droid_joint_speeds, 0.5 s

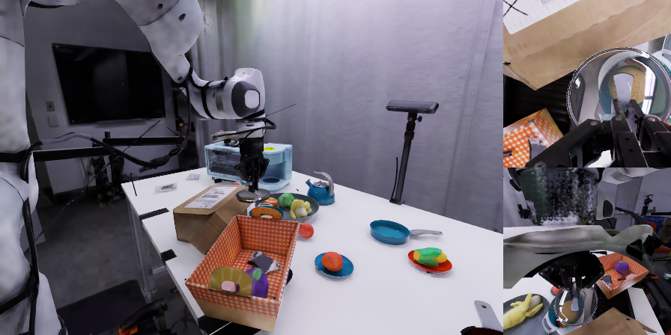R joints -7 11 27 -119 -7 130 106, 545 188 177, 1 0 -100, 99 14 1, 12. Camera 117 -400 446, 56 78 -27, 80 -59 -4

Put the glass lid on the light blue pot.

[0.00, 0.10, -0.03, 0.08, -0.05, 0.01, 0.00, 1.00]
